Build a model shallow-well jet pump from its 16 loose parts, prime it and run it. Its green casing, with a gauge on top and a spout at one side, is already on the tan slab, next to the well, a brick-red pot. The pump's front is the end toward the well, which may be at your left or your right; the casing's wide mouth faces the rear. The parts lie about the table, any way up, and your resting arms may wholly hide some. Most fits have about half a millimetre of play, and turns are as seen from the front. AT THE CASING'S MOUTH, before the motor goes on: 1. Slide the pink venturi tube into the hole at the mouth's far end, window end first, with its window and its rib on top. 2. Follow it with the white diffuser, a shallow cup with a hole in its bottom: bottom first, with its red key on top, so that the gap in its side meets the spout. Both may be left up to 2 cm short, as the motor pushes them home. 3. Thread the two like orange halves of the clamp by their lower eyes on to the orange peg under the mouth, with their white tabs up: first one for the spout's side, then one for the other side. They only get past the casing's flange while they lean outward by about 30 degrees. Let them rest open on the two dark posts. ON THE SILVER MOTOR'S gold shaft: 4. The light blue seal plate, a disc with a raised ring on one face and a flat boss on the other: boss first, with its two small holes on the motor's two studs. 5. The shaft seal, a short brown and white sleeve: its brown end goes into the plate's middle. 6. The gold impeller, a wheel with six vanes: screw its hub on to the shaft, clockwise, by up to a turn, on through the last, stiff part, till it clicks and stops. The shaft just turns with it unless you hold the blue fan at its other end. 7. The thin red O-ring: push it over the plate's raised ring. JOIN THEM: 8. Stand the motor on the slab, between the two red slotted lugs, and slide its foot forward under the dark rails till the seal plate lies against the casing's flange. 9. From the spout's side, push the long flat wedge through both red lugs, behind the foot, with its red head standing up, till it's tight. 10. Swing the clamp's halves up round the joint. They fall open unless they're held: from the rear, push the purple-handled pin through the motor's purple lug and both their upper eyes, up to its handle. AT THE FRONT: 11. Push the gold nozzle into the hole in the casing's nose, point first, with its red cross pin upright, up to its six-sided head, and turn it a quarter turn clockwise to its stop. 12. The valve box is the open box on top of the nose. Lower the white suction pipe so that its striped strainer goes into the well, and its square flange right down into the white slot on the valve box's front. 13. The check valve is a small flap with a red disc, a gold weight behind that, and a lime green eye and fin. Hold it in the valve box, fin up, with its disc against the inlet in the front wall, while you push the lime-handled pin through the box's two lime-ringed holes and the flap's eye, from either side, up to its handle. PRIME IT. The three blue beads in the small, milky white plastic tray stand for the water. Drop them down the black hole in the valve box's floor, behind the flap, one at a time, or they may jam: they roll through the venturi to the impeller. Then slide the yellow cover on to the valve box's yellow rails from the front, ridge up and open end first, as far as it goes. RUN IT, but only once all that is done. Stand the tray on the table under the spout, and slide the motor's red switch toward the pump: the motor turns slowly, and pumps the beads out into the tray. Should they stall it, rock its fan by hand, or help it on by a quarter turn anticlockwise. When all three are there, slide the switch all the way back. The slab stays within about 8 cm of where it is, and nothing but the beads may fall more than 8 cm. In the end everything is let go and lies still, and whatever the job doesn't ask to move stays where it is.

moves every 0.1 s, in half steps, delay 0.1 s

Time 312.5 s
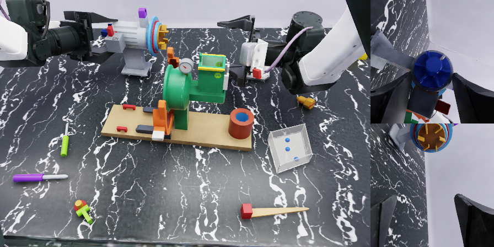C548 R516594401402498521509406534090 L455592409557531576500407537062

L502532480496504502490
L502532480496504502490
L501530482494502502490
L501522490
L498512496
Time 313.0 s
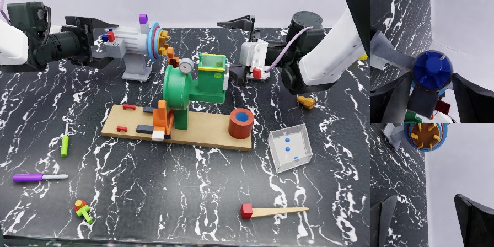C548 R516594401402498521509406534090 L455595406558532575501408539062

L498506500
L500506502
L500504502
L500504500
L500504500
L500504500
L500504500
L500504500
L500504500
L500504500
L500506500
L500508500
L500508500500500500519
L500508500500500500519
L500506500500500500518
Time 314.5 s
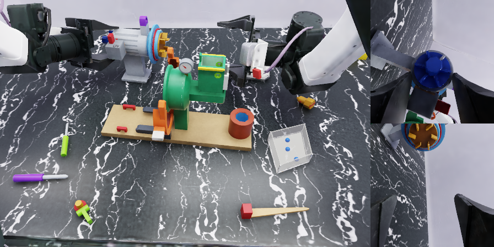C548 R516594401402498520509406534090 L455593406559529575500407536078

L496524498492498503500
L494534500488496505500
L492540499485494507500
L492540499485494507500
L477532480485494507500
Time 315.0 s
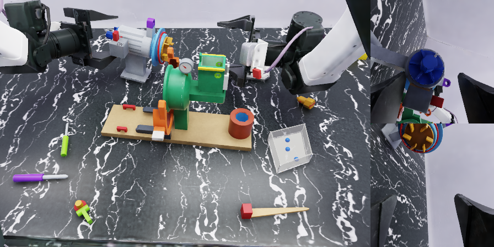C548 R516594401402498520509406534090 L456591406560526575499406533080

L465522459485496507500
L458496449493498508500
L460464443501500508500
L482420454519506516500
L499398462528510520500
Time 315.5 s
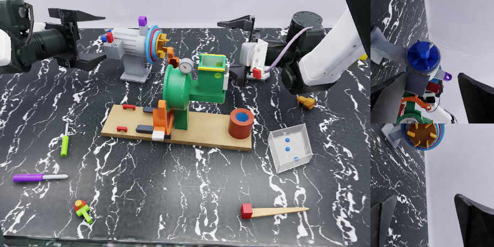C548 R516594401402498520509406534090 L448585402555527579502405531080

L511394467532512525500
L512398473532512529500
L514406481532510531500
L513406489533510535500
L515414489533510537500
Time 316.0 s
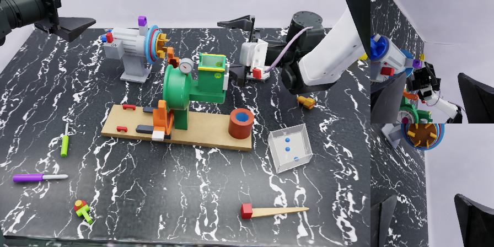C548 R516594401402498520509406534090 L447561398555514583519402505080

L517420491531510541500
L517434491529508542500
L517442493527508544500
L516454495524508548500
L518464497522506550500
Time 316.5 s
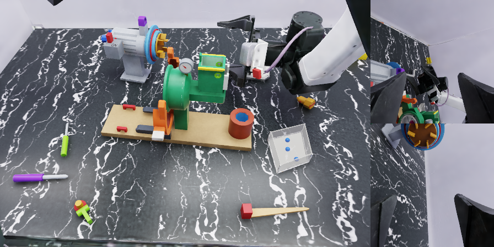C548 R516594401402498520509406534090 L449544398556507583538409482080

L518476497520506552500
L518486497518506552500
L516494499516506553500
L516500501516508553500
L516508501514508555500
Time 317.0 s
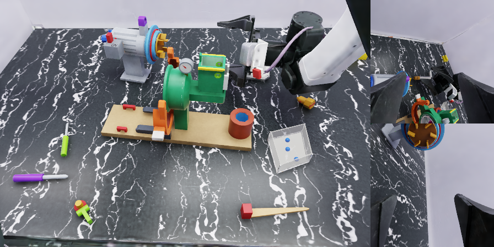C548 R516594401402498520509406534090 L452534398558509581562431463080

L516520503512510557500
L518534505508510557500
L517546509506512557500
L517564513501514558500
L517576515497516558500
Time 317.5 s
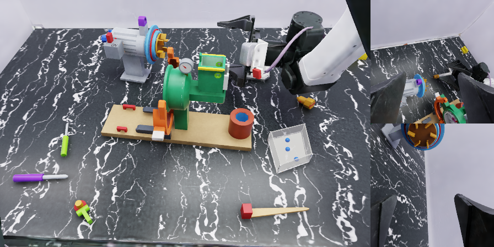C548 R516594401402498520509406534090 L456529397560515579576460450080

L517584515495518558500
L519584512495518558500
L519586510495522558500
L519586508495522558500
L519590508494526556500
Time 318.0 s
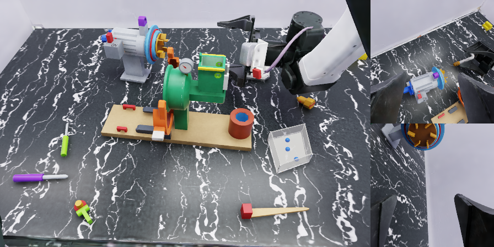C548 R516594401402498520509406534090 L459536399561529574579488440080

L517594507494526556500
L518598505492530556500
L518600503492530556500
L518602501490534553500
L518602497490534551500
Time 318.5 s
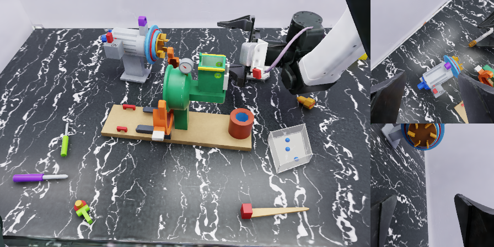C548 R516594401402498520509406534090 L462545401561545565568512428080

L518604497488536551500
L518606495488538551500
L519608493488540549500
L519612491486542547500
L517614489484544547500
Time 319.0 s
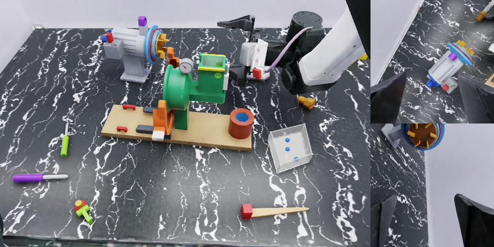C548 R516594401402498520509406534090 L465557403559560553546529416080

L517612489484546545500
L517616485483548543500
L516618481483548543500
L514618479481548539500
L514610477481544535500
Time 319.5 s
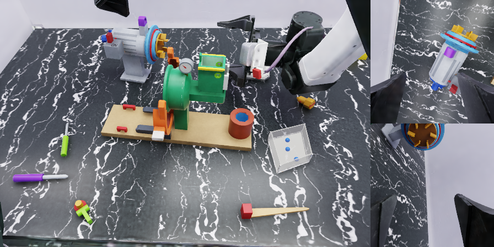C548 R516594401402498520509406534090 L468571405556574538516536408080

L512598475480538530500
L508586475480532525500
L508576475480528521500
L506570472481522517500
L504566470481520515500
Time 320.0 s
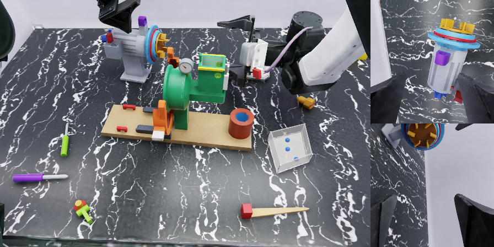C548 R516594401402498520509406534090 L469579405553580528497535407080

L506564470481518515500
L506564472481516515500
L508564473479516512500
L506564472479514512500
L504556470479510510500
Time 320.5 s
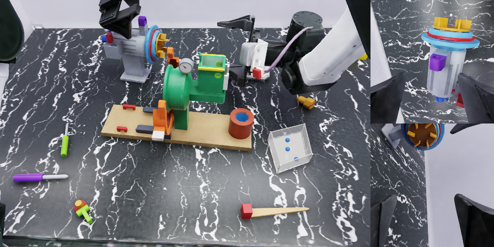C548 R516594401402498520509406534090 L470584406551583523487535407080

L504548470479508508500
L504544470479506506500
L506542470479504506500
L504544470479504506500
L504546470479504506500
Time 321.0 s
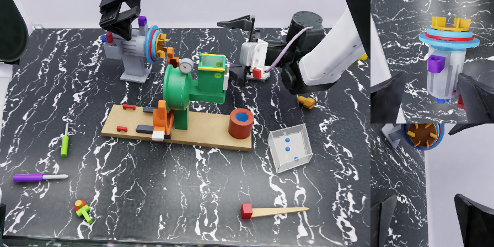C548 R516594401402498520509406534090 L470585405550584522485534407080

L504542472481504507500
L502528478486502505500
L499512486492500503500
L496498494
L498494500
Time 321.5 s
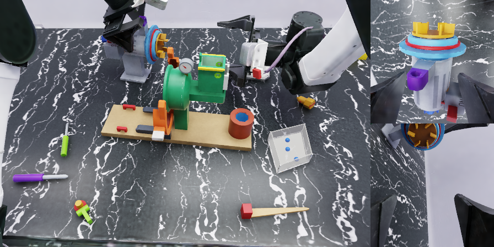C548 R516594401402498520509406534090 L470591401548587513482524405080

L498494502
L500494504
L500494504
L500494504
L500494502
L500496502
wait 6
L506510502502502498500
L510518505
L512526505502506498500
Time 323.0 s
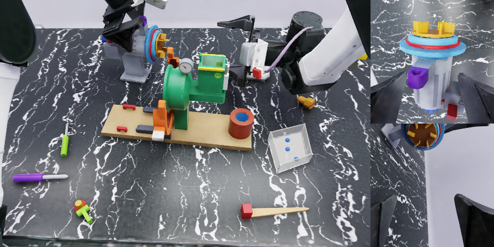C548 R516594401402498520509406534090 L471591402548587514482526405080

L512524501
L514524499500506500500
L514528497498506500500
L516534495498508500500
L516538495496508500500
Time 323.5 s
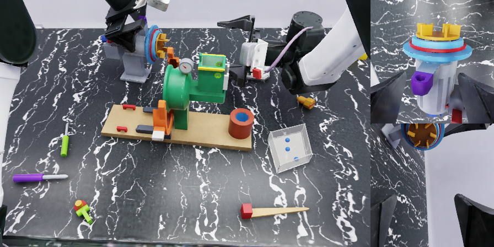C548 R516594401402498520509406534090 L471592403548586516482527406080

L516540495496508500500
L514536497496508500500
L512536495496508500500
L511538493494506502500
L511538493494506502500
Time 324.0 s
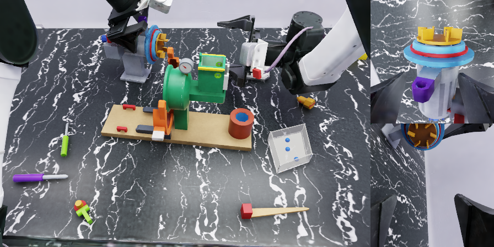C548 R516594401402498520509406534090 L473593404549586516481529406080

L509536491494506502500
L509536491494506502500
L507536492494506502500
L507532492494504500500
L506522496
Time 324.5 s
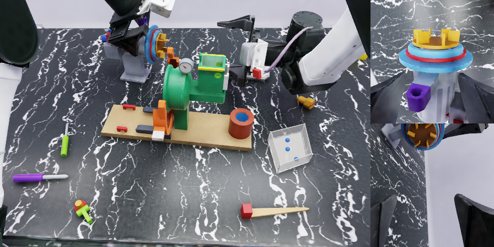C548 R516594401402498520509406534090 L473596403548586514479527406080

L504512496
hold
L504494500
L502496498
L502496498
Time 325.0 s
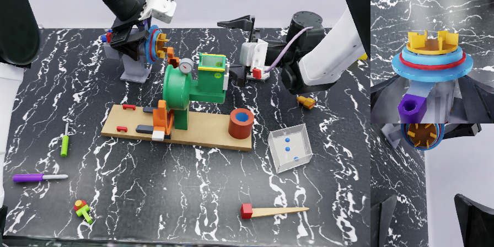C548 R516594401402498520509406534090 L473598403548587513478526406080

L502496498
L502496498
hold
hold
hold
